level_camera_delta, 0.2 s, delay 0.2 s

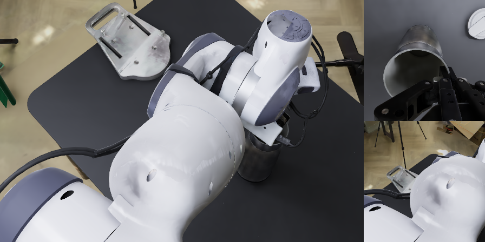R 159 920 388, -1 100 -4, -77 2 63, 4. Camera 1169, 0 92 39, 100 0 0

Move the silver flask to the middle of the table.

R531513441505497500496
